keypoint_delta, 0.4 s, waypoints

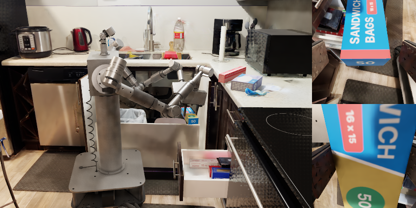R 217 662 1618, -15 99 -2, 98 15 14, 65. L 200 636 1742, 11 68 -73, -99 0 -15, 78. Camera 1390, 0 34 94, 100 0 0

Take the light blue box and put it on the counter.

R500499501513501502484497499 L503532467500501501500501501
